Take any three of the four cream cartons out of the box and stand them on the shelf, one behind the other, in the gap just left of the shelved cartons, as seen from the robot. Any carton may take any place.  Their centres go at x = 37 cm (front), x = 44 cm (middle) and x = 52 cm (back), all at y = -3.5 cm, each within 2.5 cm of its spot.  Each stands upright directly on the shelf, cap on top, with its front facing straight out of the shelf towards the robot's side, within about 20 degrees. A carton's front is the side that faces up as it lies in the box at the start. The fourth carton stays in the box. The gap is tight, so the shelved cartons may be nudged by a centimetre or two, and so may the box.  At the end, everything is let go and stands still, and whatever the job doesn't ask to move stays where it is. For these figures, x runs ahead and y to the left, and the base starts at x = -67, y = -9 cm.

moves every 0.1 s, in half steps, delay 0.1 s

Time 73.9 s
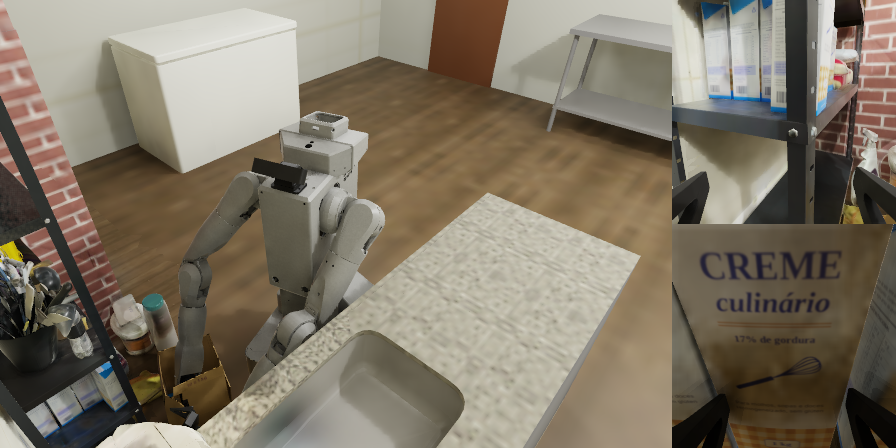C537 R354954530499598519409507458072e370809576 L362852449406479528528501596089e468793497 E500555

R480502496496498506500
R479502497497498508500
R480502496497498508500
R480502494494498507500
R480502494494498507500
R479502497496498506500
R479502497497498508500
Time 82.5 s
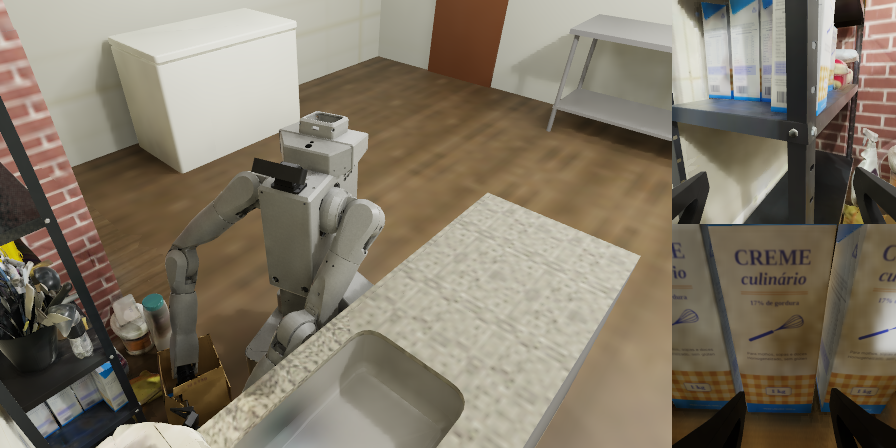C537 R353940527496599516410503457055e357800584 L363852449406479528528501596089e468793496 E500555

R505528520503500501519
R503522516503500501511
R511522506500498500506
R508522498500498500505
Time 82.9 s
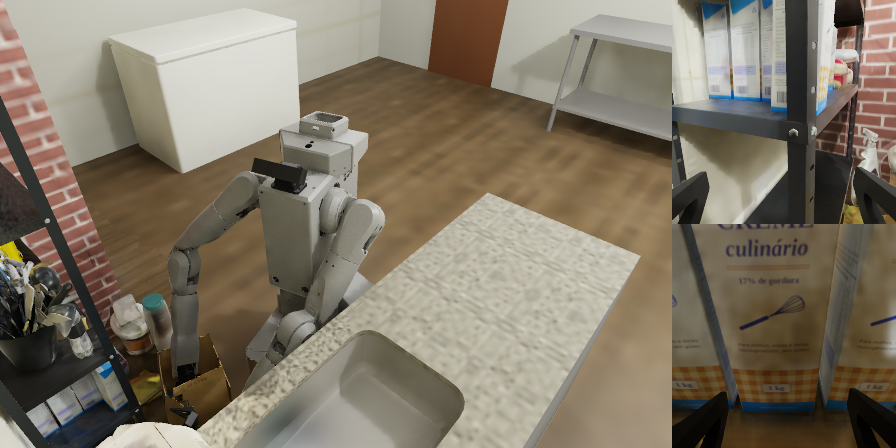C537 R351944531494598517409502458075e359802584 L363852449406479528528501596089e468793496 E500555

R504522500
R502518499
R504518500
R503518501
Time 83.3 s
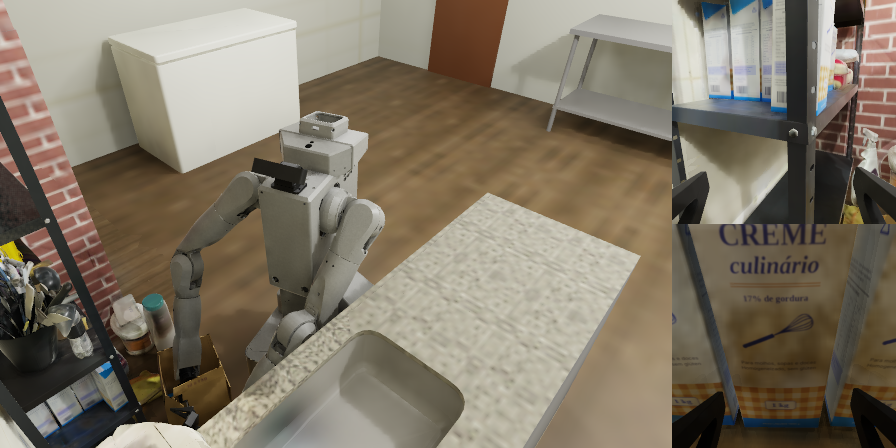C537 R352947531494598517410502457078e361804582 L363852449406479528528501596089e468793496 E500555

R505516502
R504514500
R504514498
R502508499
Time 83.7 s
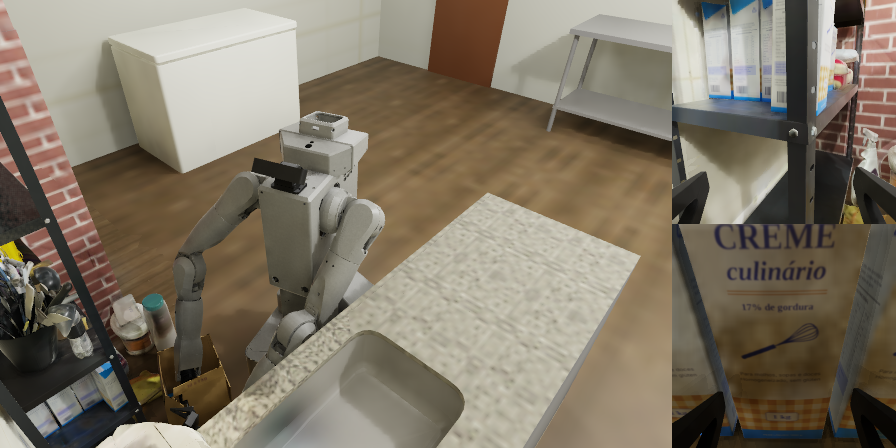C537 R352950531494598517410502457078e364805581 L363852449406479528528501596089e468793496 E500555

R503504501
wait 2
R504504500
R508504498
R511508495
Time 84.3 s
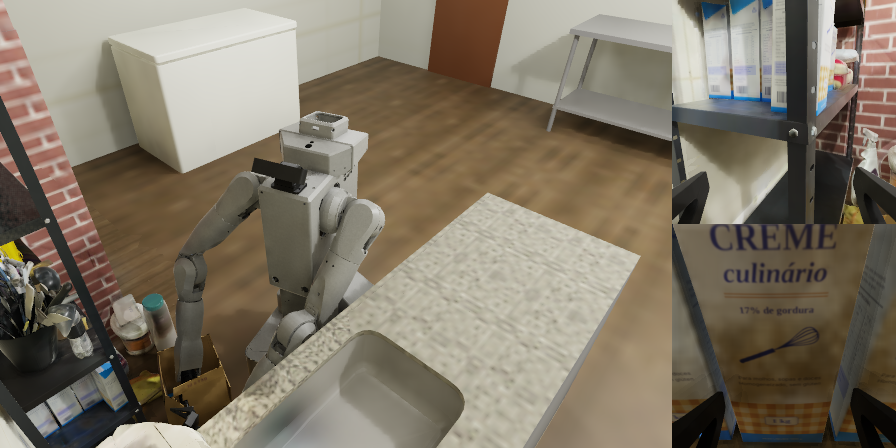C537 R353951531494598517410502457078e365806580 L363852449406479528528501596089e468793496 E500555

R515514493
R513518494
R509522496
R504524500
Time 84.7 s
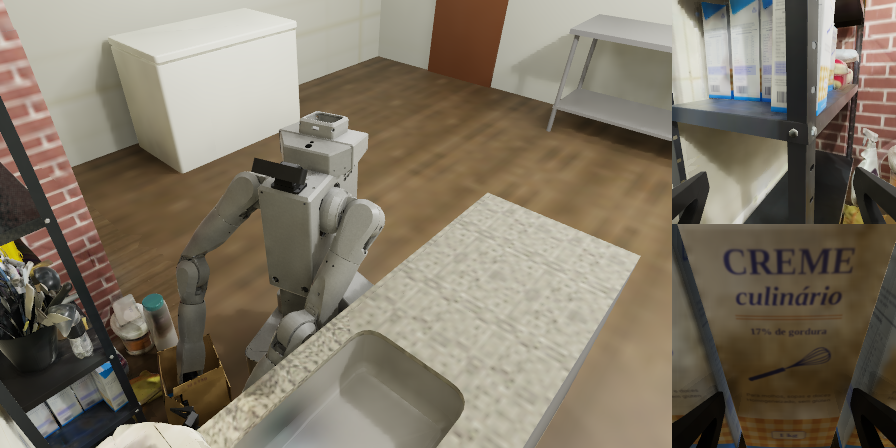C537 R355953530494598517410502457078e368808578 L363852449406479528528501596089e468793496 E500555

R503526501
R504526498
R504524498
R508518498
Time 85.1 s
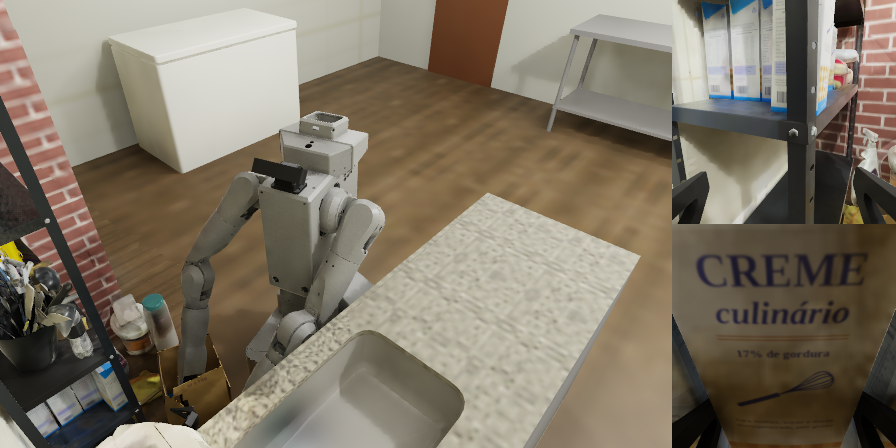C537 R354957530494598517410502457078e373811575 L363852449406479528528501596089e468793496 E500555

R506516499
R504516500
R507518501
R507514501
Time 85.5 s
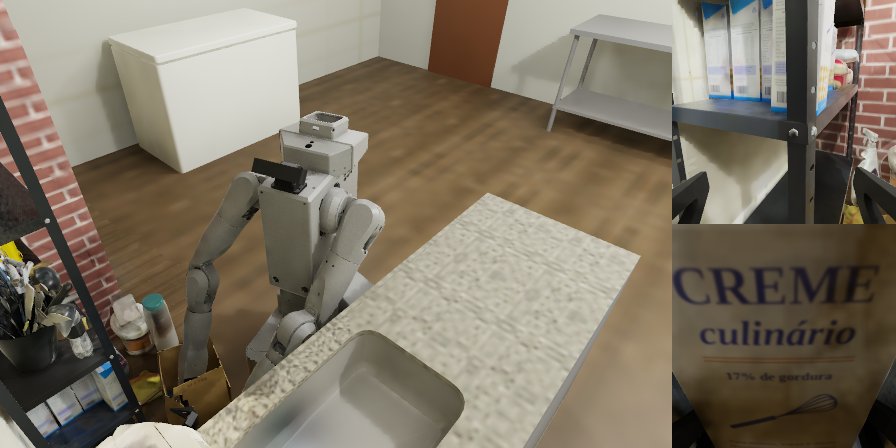C537 R354960530495598517409503458078e377813572 L363852449406479528528501596089e468793496 E500555

R509514500498498501496
R507516501
R507514501
R506510499
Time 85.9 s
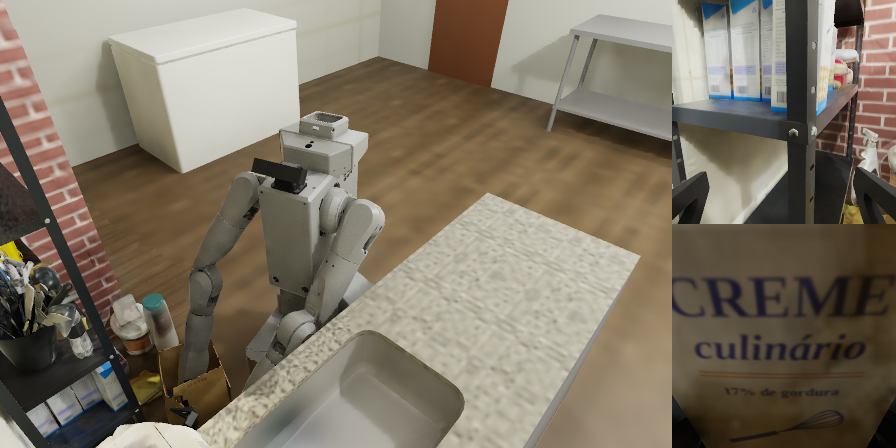C537 R354961530495598518409503458074e381814570 L363852449406479528528501596089e468793496 E500555

R503508503
R505508502
R507506501
R507506501
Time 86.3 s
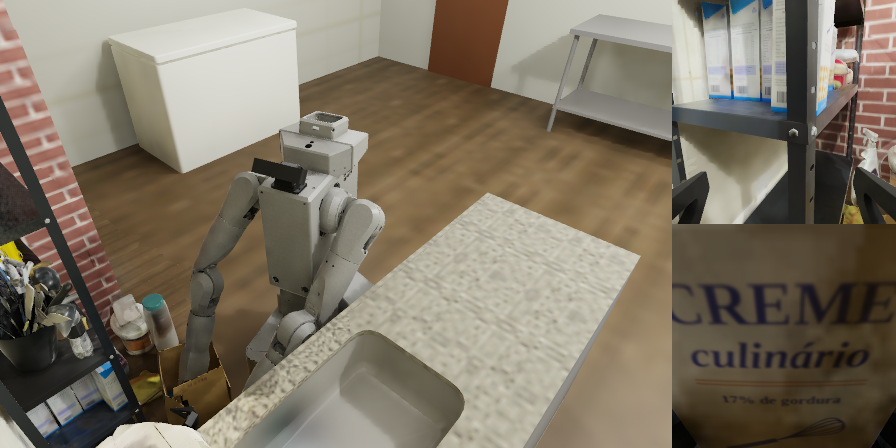C537 R354962530495598517409502458074e382814569 L363852449406479528528501596089e468793496 E500555

R502506504
R503506503
R505504502
R505504502
R503504503
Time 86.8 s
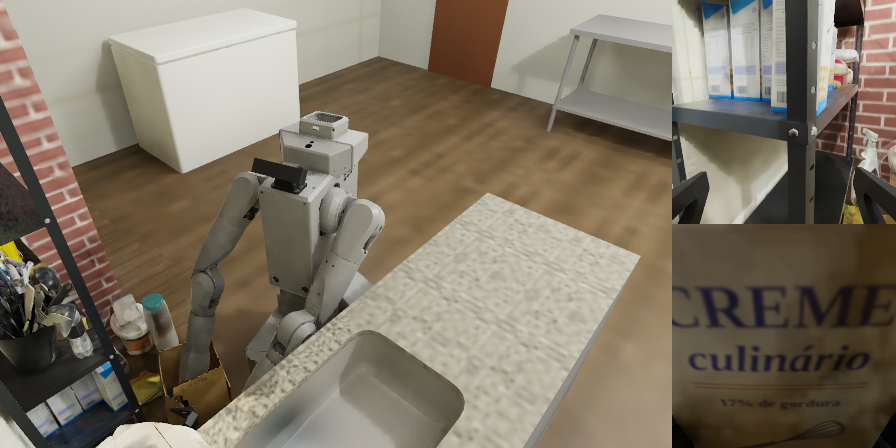C537 R354962530494598517409502458074e382814569 L363852449406479528528501596089e468793496 E500555

R502504504
R503504503
R503504503
R503504503
R503504503
R505504502502498499466
R505504502502498499466
R503502501500500500476
R502502499500500500476
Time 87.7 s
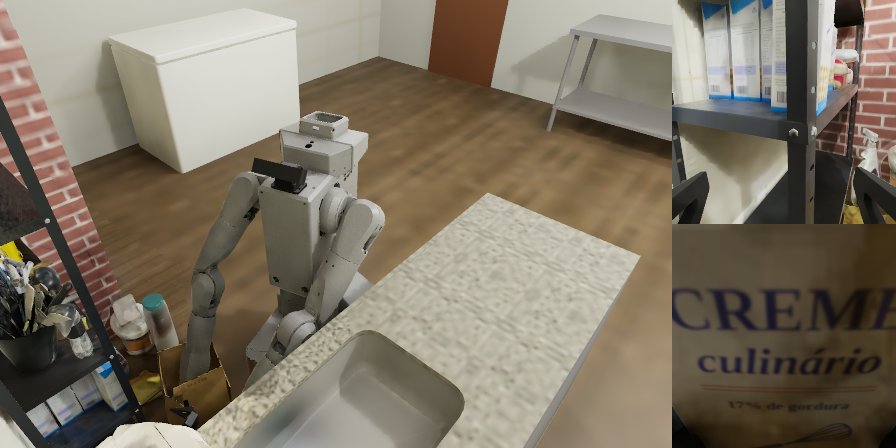C537 R354962530494598517410503457064e383815569 L363852449406479528528501596089e468793496 E500555

R498502501500500500476
hold
R502500499
R502498499
R496490500
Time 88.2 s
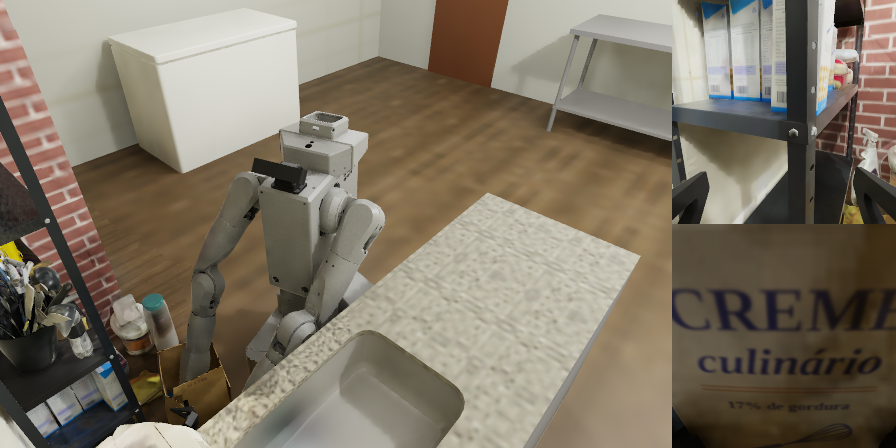C537 R354962530494598517410502457064e382814569 L363852449406479528528501596089e468793496 E500555

R493484499
R493478494
R490474498
R487476495
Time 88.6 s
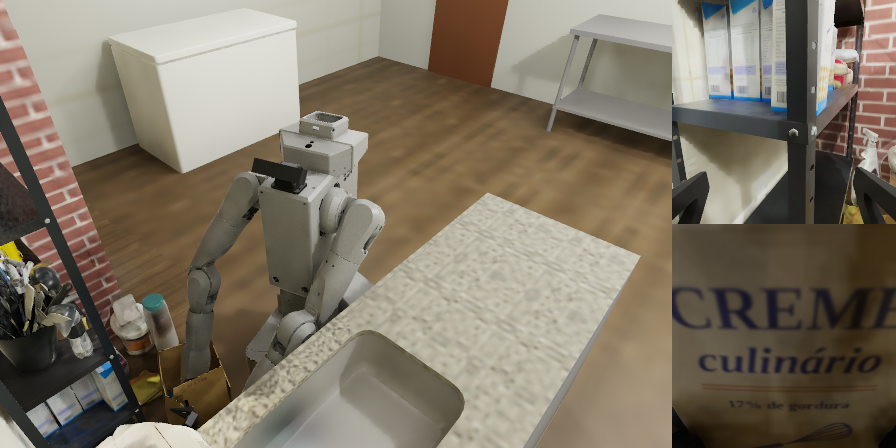C537 R355960531493598517411502455064e377813573 L363852449406479528528501596089e468793496 E500555

R487480491
R485484487
R487488486
R487488486
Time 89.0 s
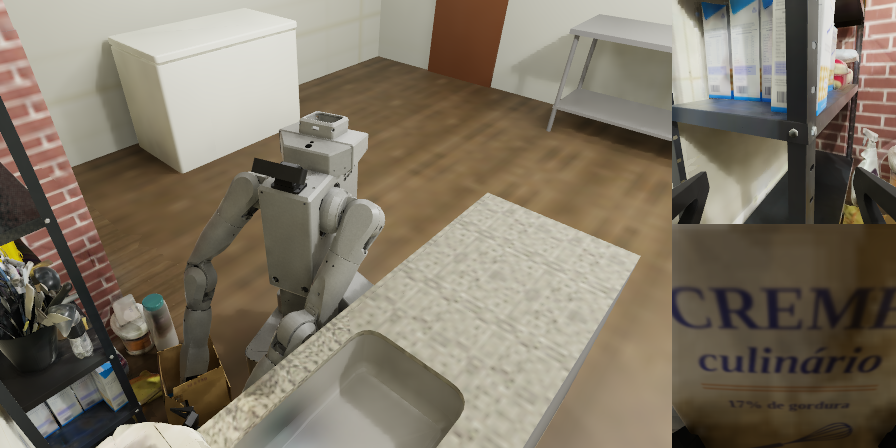C537 R355959531494598517411503455064e375812575 L363852449406479528528501596089e468793496 E500555

R487488486
R487490486
R485490487
R486492489
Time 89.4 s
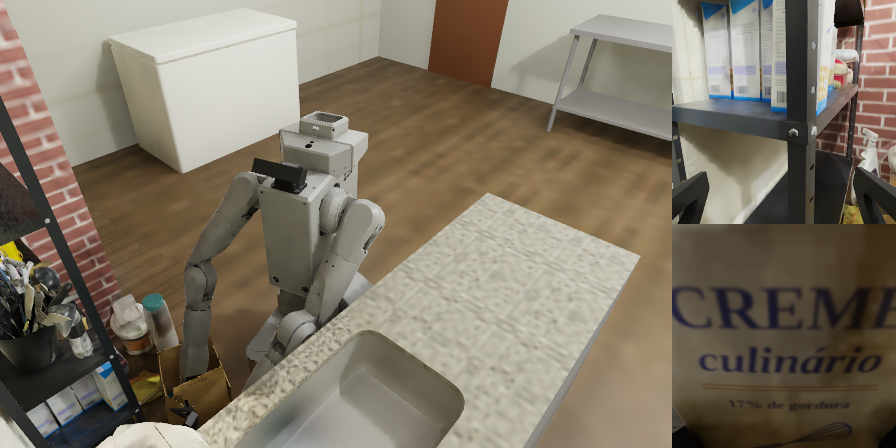C537 R356958531495598518410504456064e374811574 L363852449406479528528501596089e468793496 E500555

R489494490
R490496493
R494500496
hold
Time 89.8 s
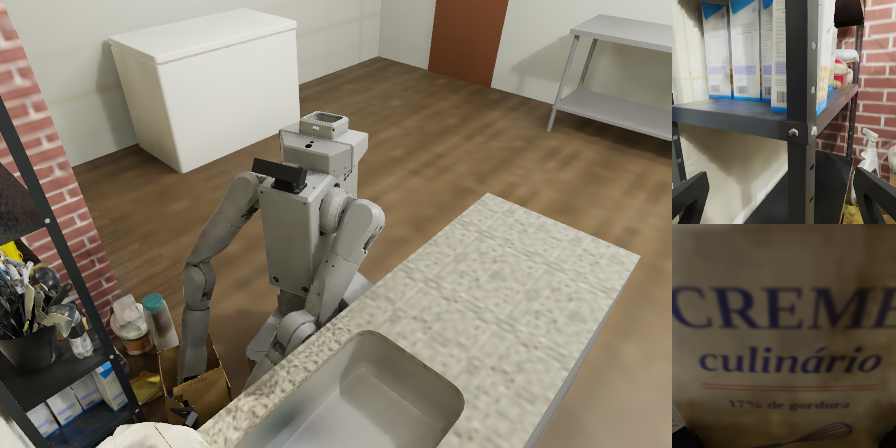C537 R354957530495598517410503456064e373811574 L363852449406479528528501596089e468793496 E500555

hold
R504502498
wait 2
R500496500
R500490500
R498482501
R494474501
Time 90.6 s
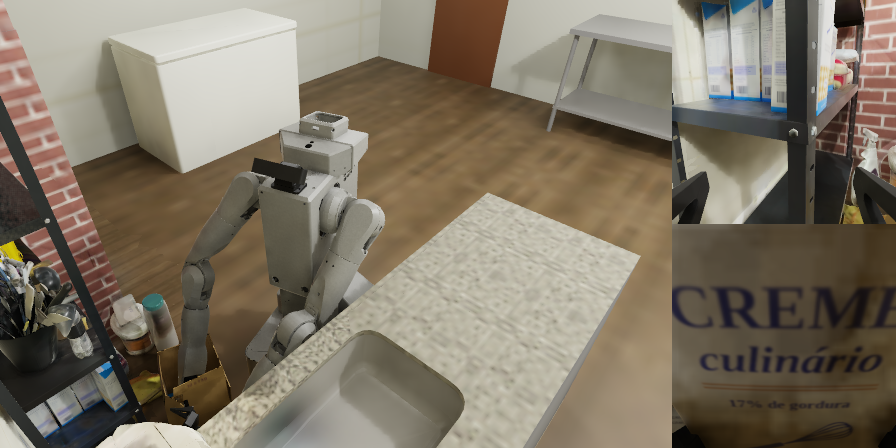C537 R355956530495598517410504456064e372810575 L363852449406479528528501596089e468793496 E500555

R491476500
R489480501
R493490499
R498496501
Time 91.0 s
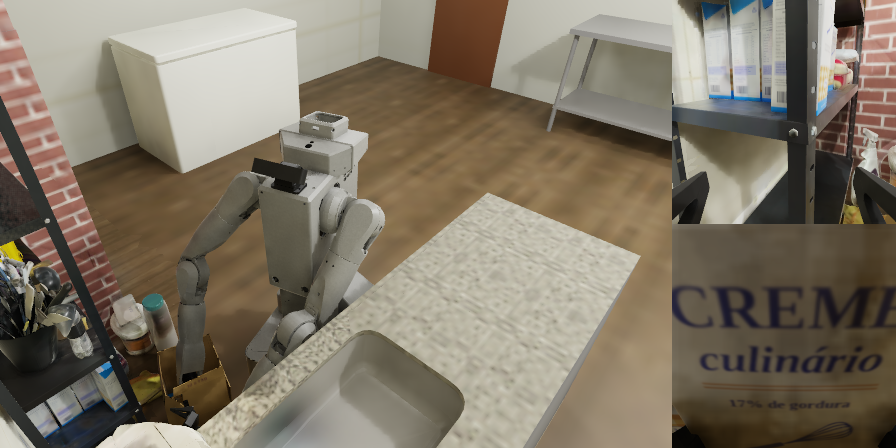C537 R354952530495598517410503456064e367807578 L363852449406479528528501596089e468793496 E500555

hold
hold
hold
hold
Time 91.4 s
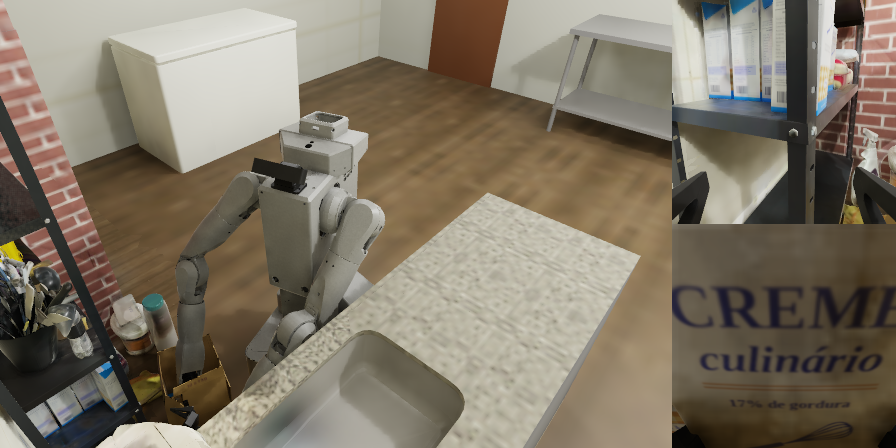C537 R354952530495598517410503456064e366807578 L363852449406479528528501596089e468793496 E500555

hold
R498496501
R498492501
R497482499
R497474499
R495476498
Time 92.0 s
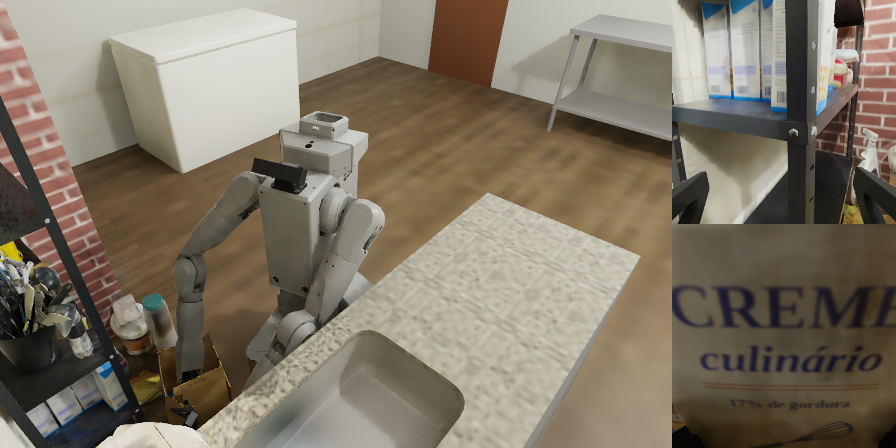C537 R355949530495598518410504456064e364805580 L363852449406479528528501596089e468793496 E500555

R492482497
R495492498
hold
hold
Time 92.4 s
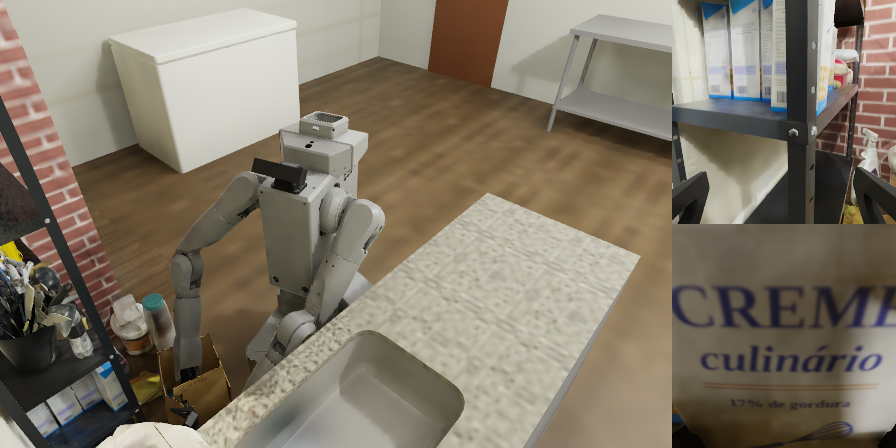C537 R354946530495598518410503456065e361803582 L363852449406479528528501596089e468793496 E500555

hold
R502496499
R501492497
R499482498
R495474498
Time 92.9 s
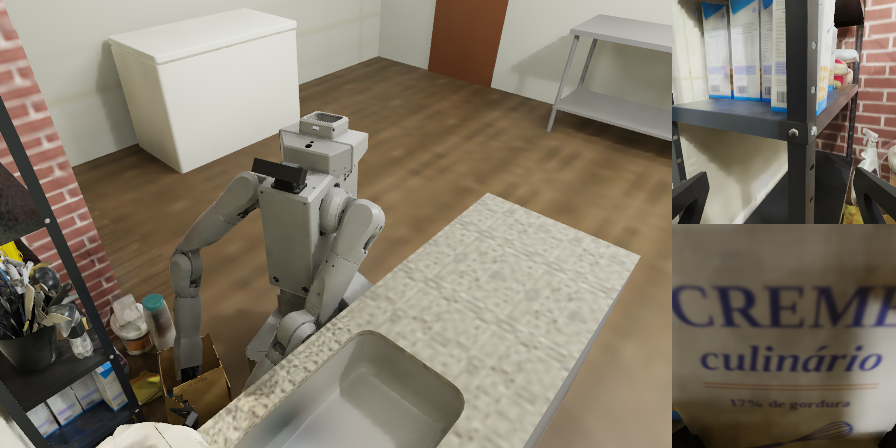C537 R355945530495598518410503456065e360802583 L363852449406479528528501596089e468793496 E500555

R493476499
R490482498
R493492499
hold
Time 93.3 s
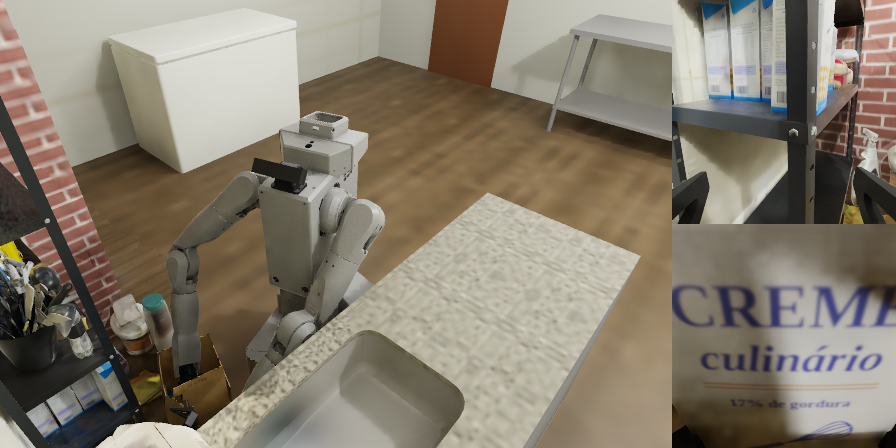C537 R354941530495598518410503456065e357800585 L363852449406479528528501596089e468793496 E500555

hold
hold
R502502499500502500490
R502502499498506501490
R505502502498514501490
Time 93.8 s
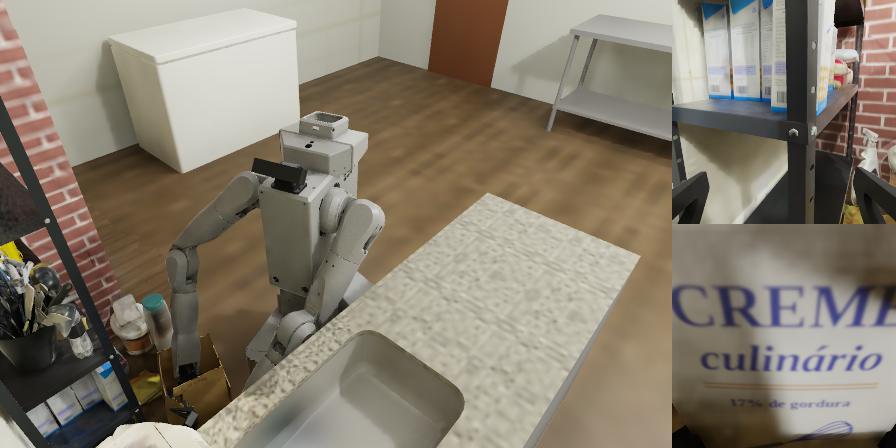C537 R354941529495598517410503457065e357800585 L363852449406479528528501596089e468793496 E500555

R508504507500520500490
R510504513501528497490
R511506515501532497490
R511506515502536499490e506508513
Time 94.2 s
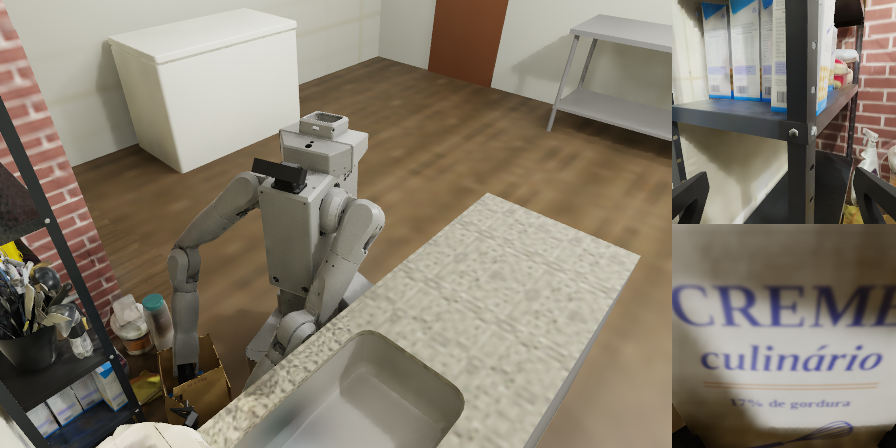C537 R355940529498599517404503473065e358802587 L363852449406479528528501596089e468793496 E500555

R511506515502536499490e504506514
R509502509501536497490
R508502512500536500490
R510502511500536500490
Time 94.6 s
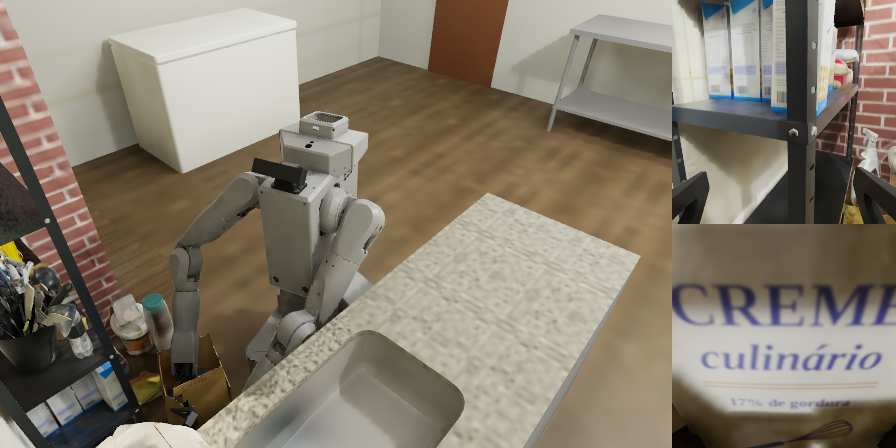C537 R356940529502599516400502502064e360803590 L363852449406479528528501596089e468793496 E500555

R514502511501536497490e503506516
R516484510499538498490e491494528
R509462500496538500490
R502436499492536502490
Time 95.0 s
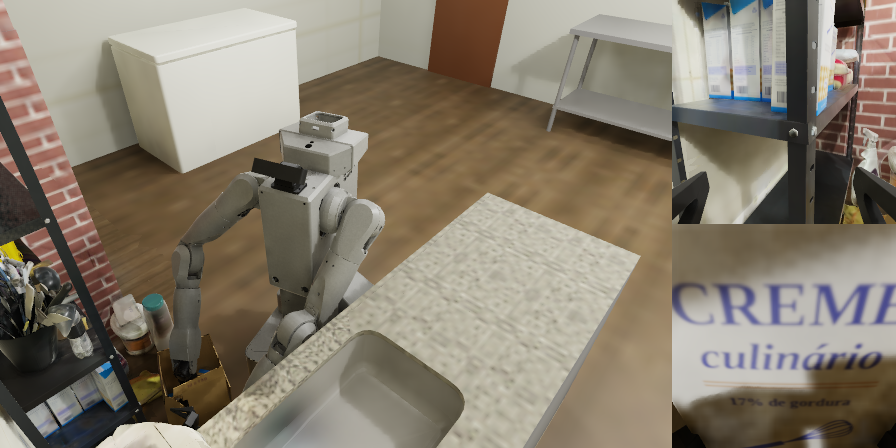C537 R359936529508599513405503530064e359803597 L363852449406479528528501596089e468793496 E500555

R497424503493534503490
R503420512496522502490e452450553
R509422515499510498490e445442534
R503406503
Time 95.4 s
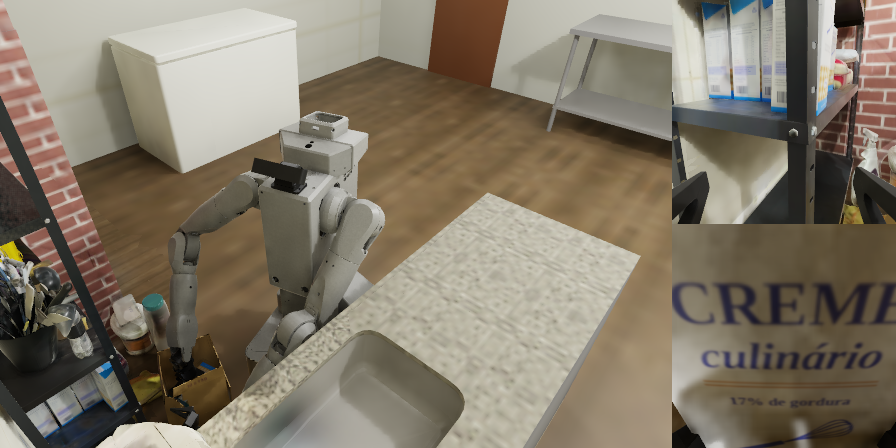C537 R359922530507599510411502545064e354797606 L363852449406479528528501596089e468793496 E500555

R493394485
R492388484496504502490
R500394496e447428518
R506400504e447424514
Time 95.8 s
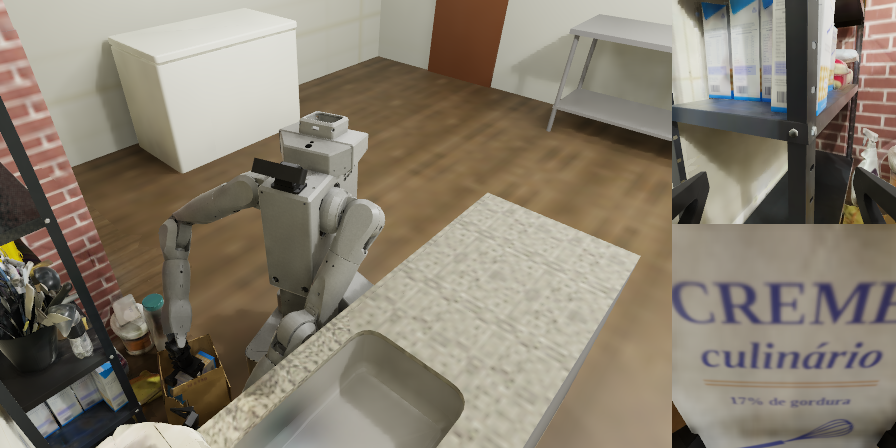C537 R359900529507599509412502547064e344784612 L363852449406479528528501596089e468793496 E500555

R501394497498502501490e451424514
R496390486495506503490
R494396483494508501490
R503404492492512506490
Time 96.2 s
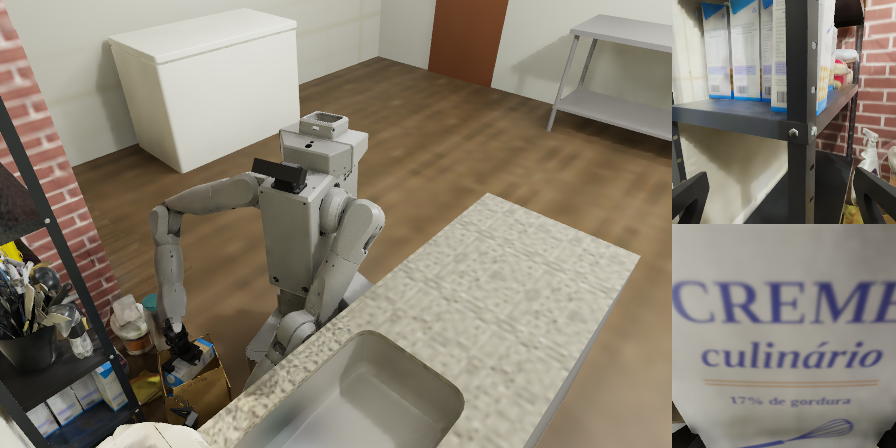C537 R359883530507599509413502549065e337772615 L363852449406479528528501596089e468793496 E500555

R505404497490518511490e472430524
R501412497480518518490e475426531
R490412492472518524490
R483420486468510526490
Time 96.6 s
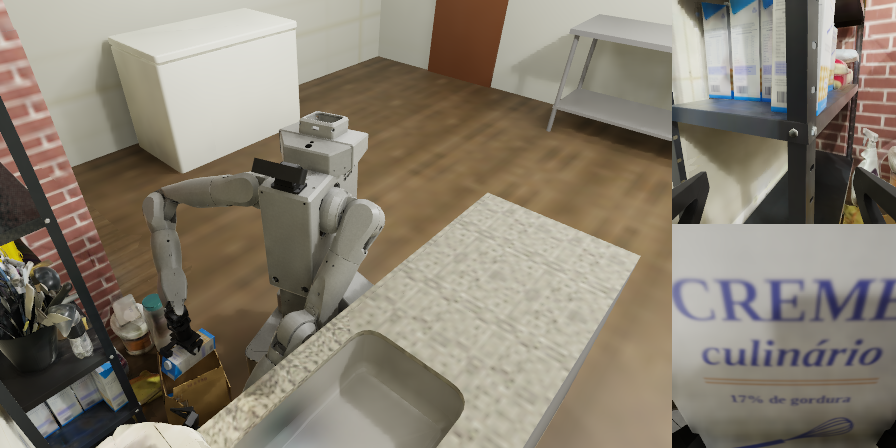C537 R362866530500600500419501558064e332761620 L363852449406479528528501596089e468793496 E500555

R484438490470504525490
R485452483472502524490
R484456470471500522490
R475458450468498521490
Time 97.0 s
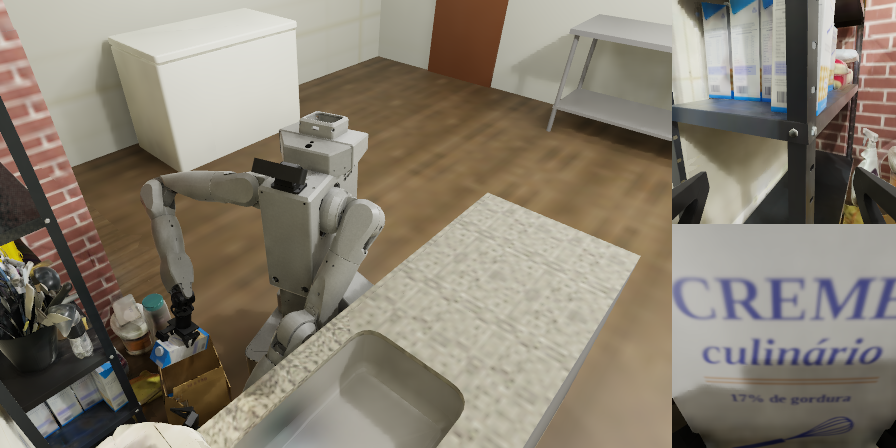C537 R357853526481596478420498560064e331751626 L363852449406479528528501596089e468793496 E500555

R465458439464498523490
R459458435465498525490
R459458431464498523490
R475472450476500515490
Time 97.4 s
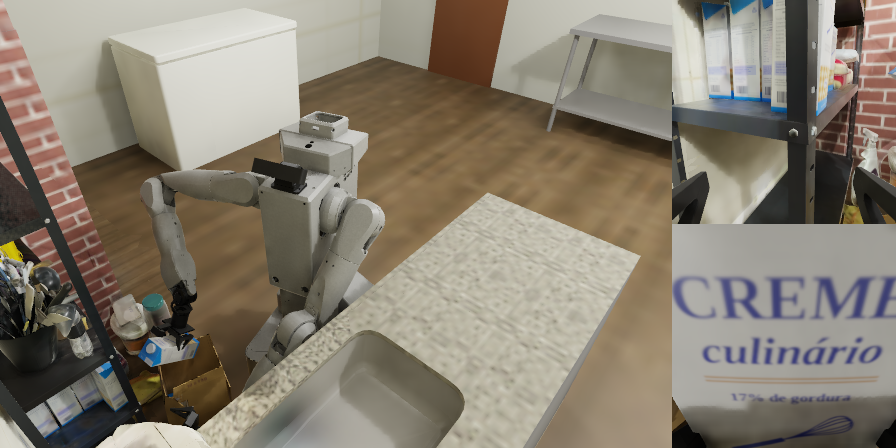C537 R351848517470587461419498559064e331750627 L363852449406479528528501596089e468793496 E500555

R475470450474500516490
R470462441468500521490
R468454436463500524490
R471452438463500524490
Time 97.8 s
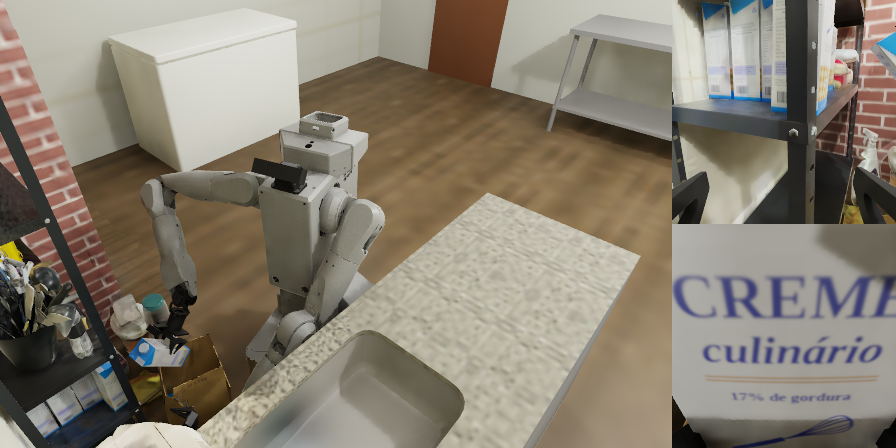C537 R346843509461575447419498558065e331752626 L363852449406479528528501596089e468793496 E500555

R478452444463500524490
R482452447463502524490
R484454452463504524490
R484452452462502522490
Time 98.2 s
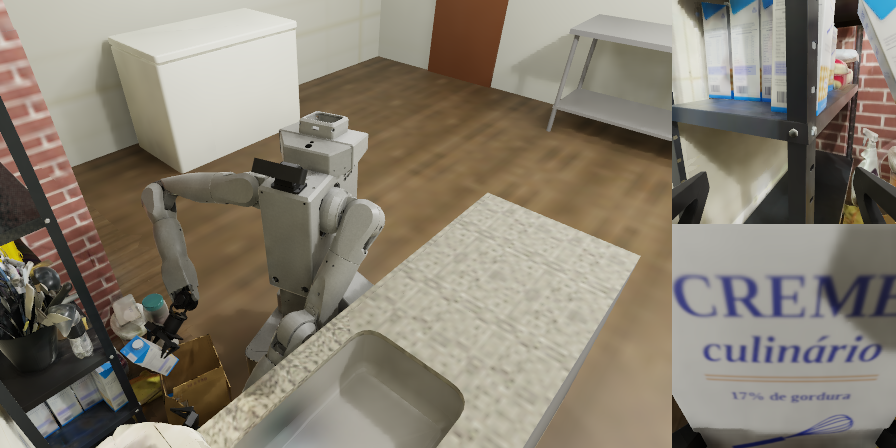C537 R341836499449553433419497559065e332756624 L363852449406479528528501596089e468793496 E500555

R486452451460502523490e504528480
R487450453458502524490
R488444450458504524490
R493438446456502525490
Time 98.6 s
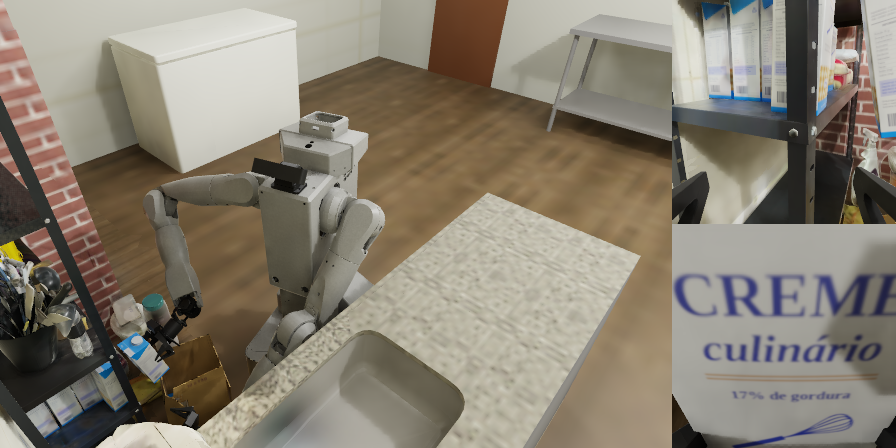C537 R338831493441530425421497561065e333762622 L363852449406479528528501596089e468793496 E500555

R498448457463502519490
R500460467469500514490
R504476485481500507490
R507492497490498502490
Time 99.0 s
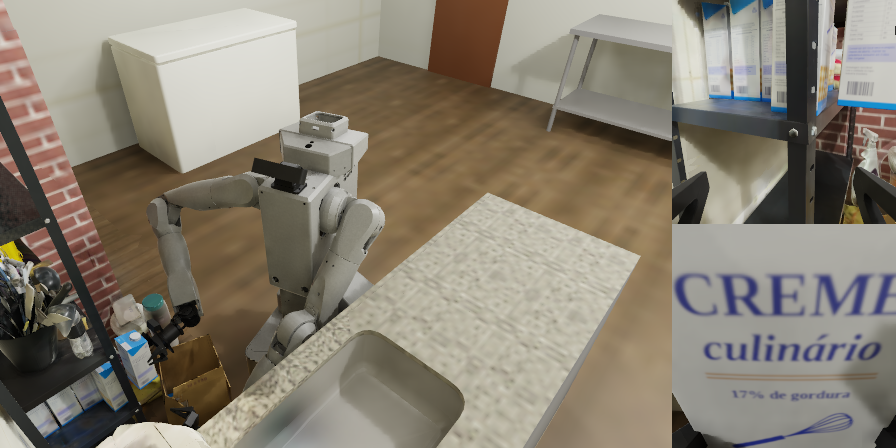C537 R337824487438512423422499563065e336768620 L363852449406479528528501596089e468793496 E500555

R505490497492498502490
R502476490490498502490
R502468486488498503490
R502468486488498503490
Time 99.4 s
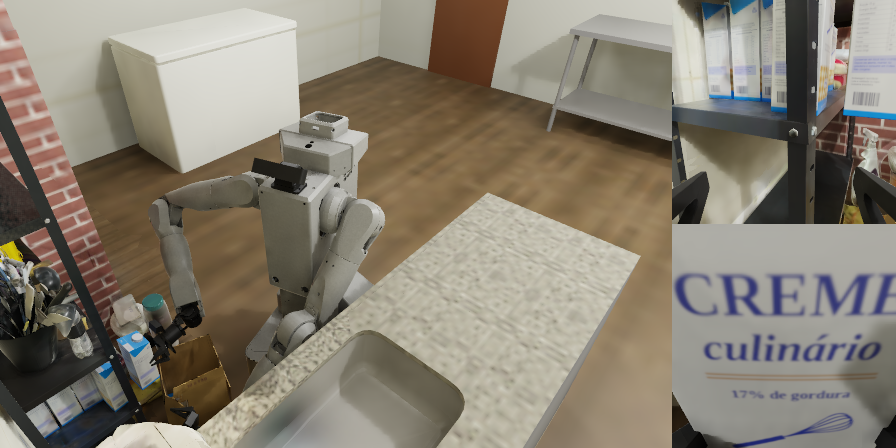C537 R337827489438514423422499563065e337770621 L363852449406479528528501596089e468793496 E500555

R501474488491498504490
R501488493
R501498497
hold
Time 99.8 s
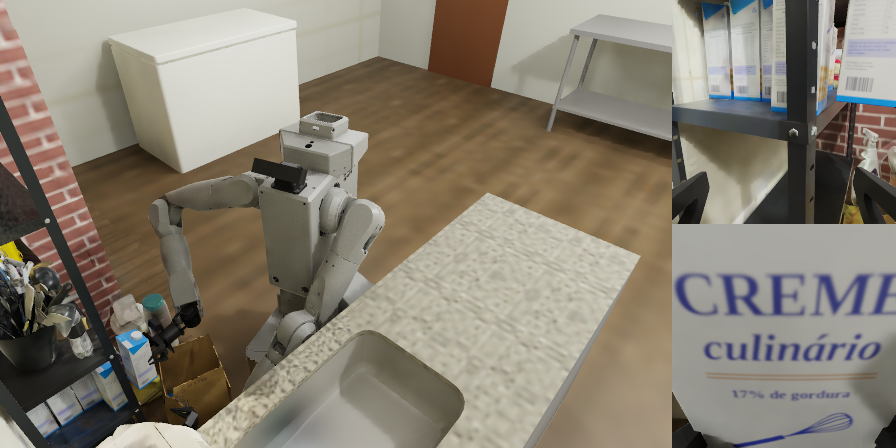C537 R338823487438509422422500562065e337770620 L363852449406479528528501596089e468793496 E500555

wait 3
R495504498
R491506495
R482510489
R476510480
R470508472e514528496
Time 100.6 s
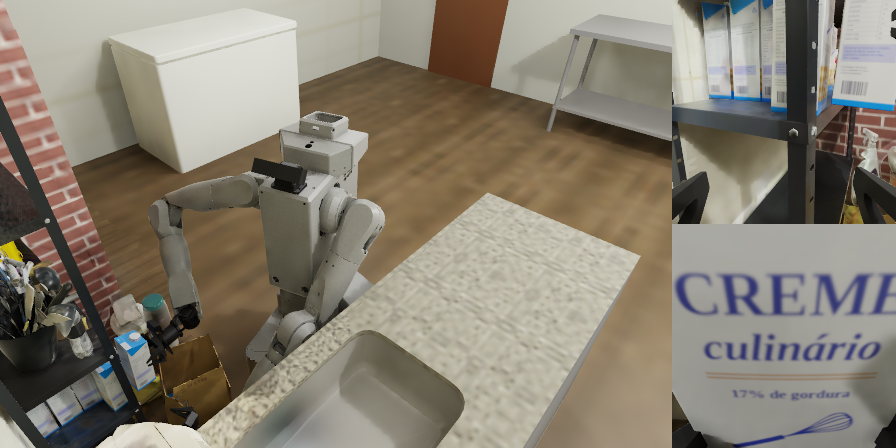C537 R335825486438509422422500562065e337771619 L363852449406479528528501596089e468793496 E500555

R467504467e515532495
R466510465
R464516461
R456508458
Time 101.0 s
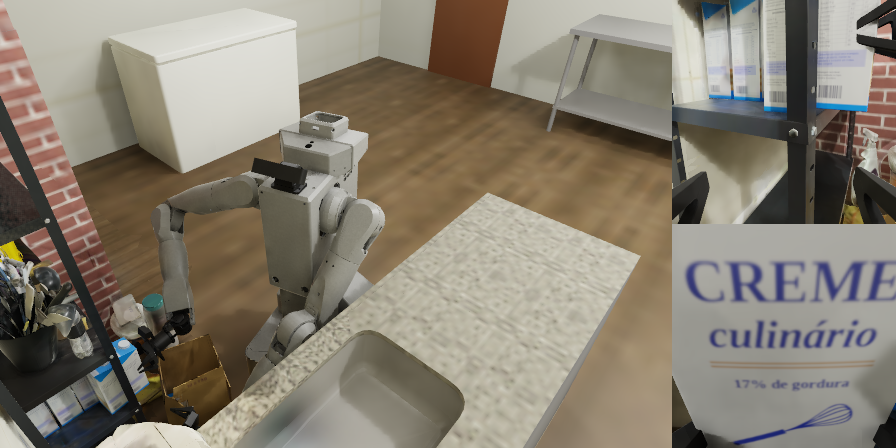C537 R330827480439509422421500562065e339775618 L363852449406479528528501596089e468793496 E500555

R453494456
R464492470e509522487
R469496475e511524490
R475502479
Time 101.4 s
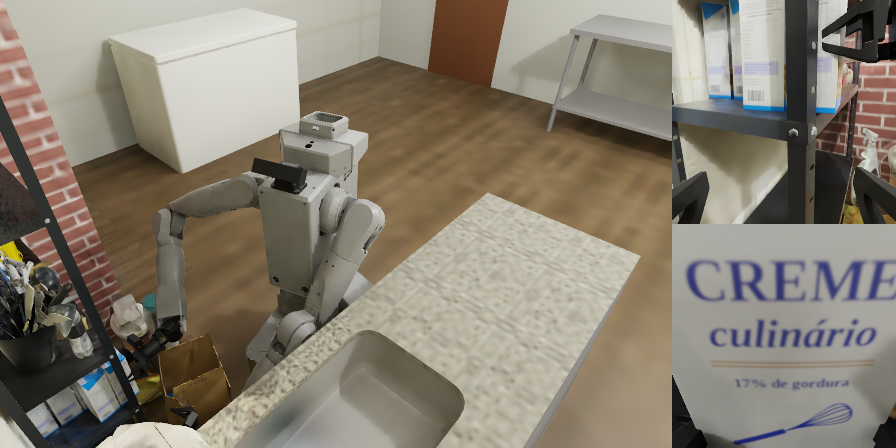C537 R323827473438509422421500562065e340779614 L363852449406479528528501596089e468793496 E500555

R481504482
R483500488
R484498490
R485502492501502497490
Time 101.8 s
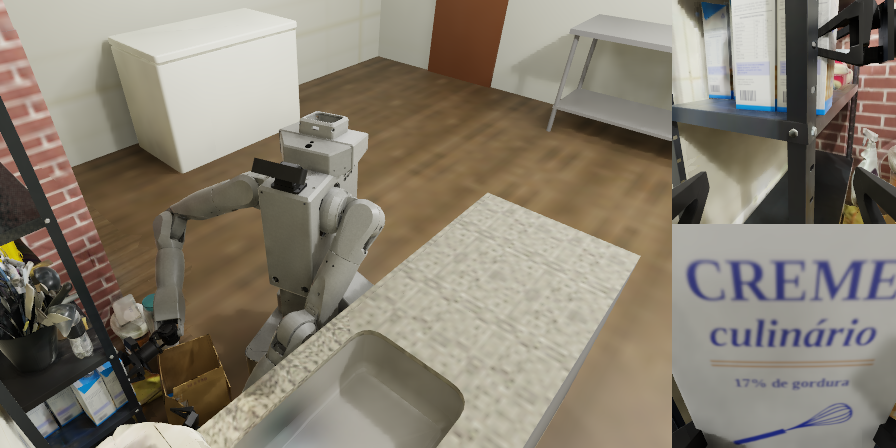C537 R322828471438509422422500562065e341781613 L362852449406479528528501596089e468793496 E500555

R489504490e511516499
R490508492502500495490e512518501
R489514496
R493518499503502497490
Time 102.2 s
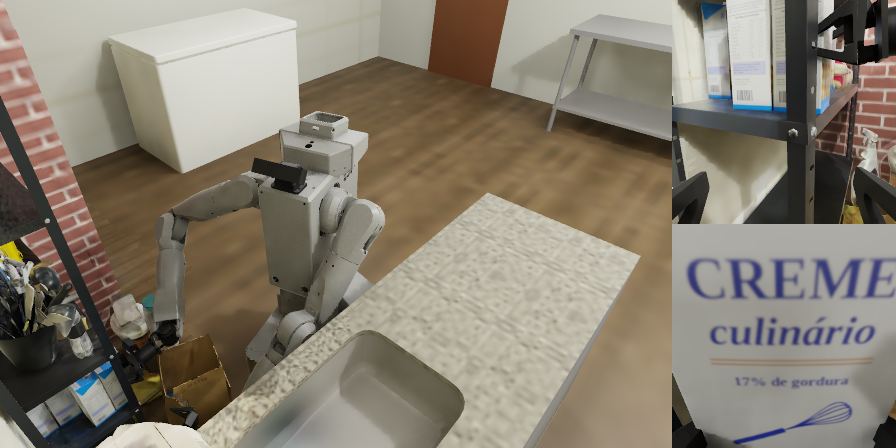C537 R321828470438510422422501562065e343783613 L362852449406479528528501596089e468793496 E500555

R496524500505502496490
R494524501506502495490
R492526502506500495490
R494530501507500492490
R495528503507502492490e510514502
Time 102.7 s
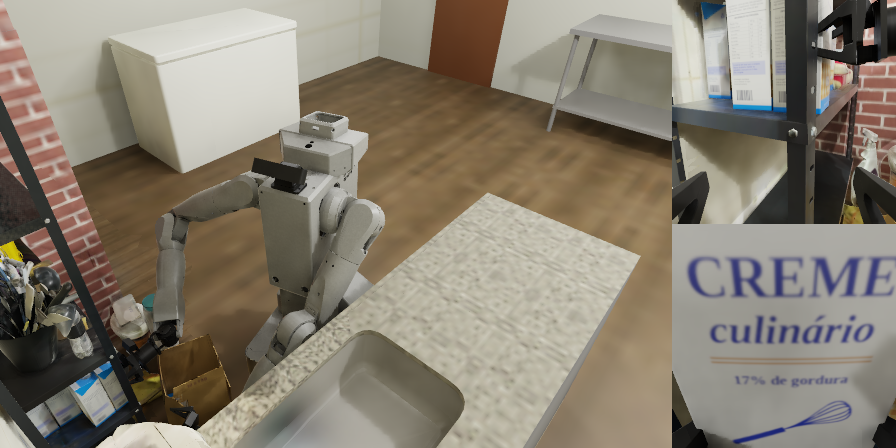C537 R321828469439510422421500562064e343784613 L362852449406479528528501596089e468793496 E500555

R495528504506502495490e511514504
R498532510506502495490
R502530508506502493490
R502530508506500493490
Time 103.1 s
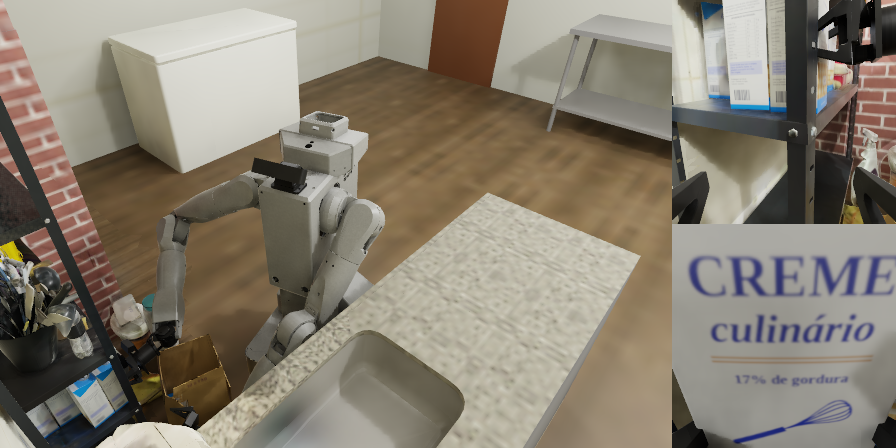C537 R321827468438510422422500562064e344785612 L362852449406479528528501596089e468793496 E500555

R500532509506500493490
R502528508506500495490
R503528507506500495490
R501528506506500495490
R503526505505500496490
R503526505505500496490
R502526508505502496490
R500526509506502495490
R500526509506500495490
R500526509505500496490
R502526508505502496490
R503526507505502496514
R500526509506502495514
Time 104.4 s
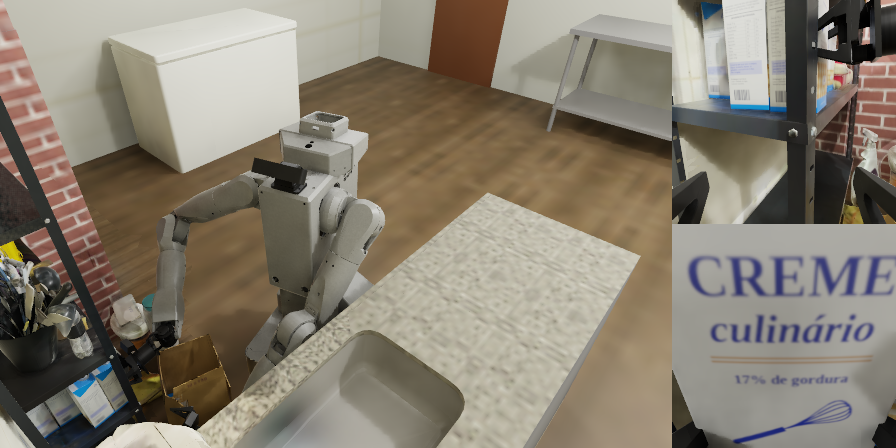C537 R321827468438510422421501562065e344785612 L362852449406479528528501596089e468793496 E500555

R498524510505502497512
R502520508
R504516505
R501512506
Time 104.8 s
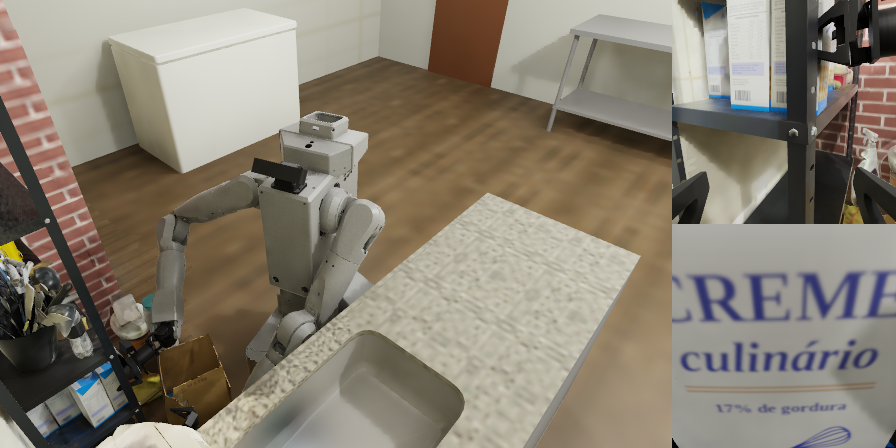C537 R320828468438511422422502562077e344785612 L363852449406479528528501596089e468793496 E500555

R502510504
R501508502
R501506502
R501506502
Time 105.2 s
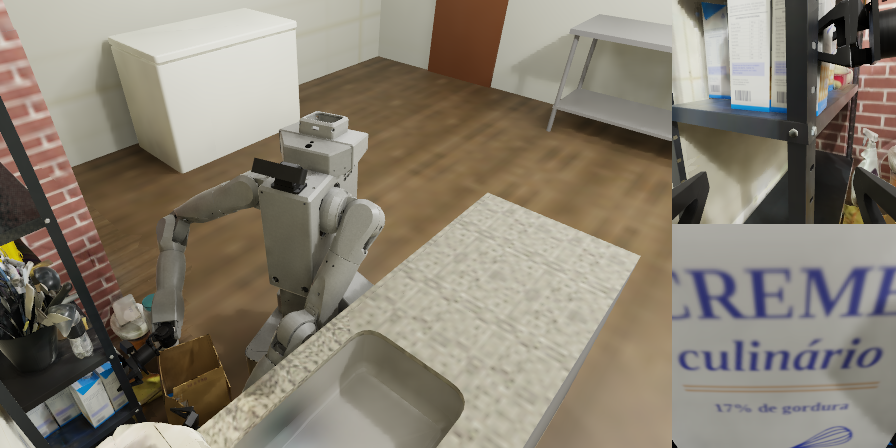C537 R320829468438512422422501562077e344785612 L363852449406479528528501596089e468793496 E500555

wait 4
R503502503
R505502506
R517502517
R528504527
R540506543502498499500
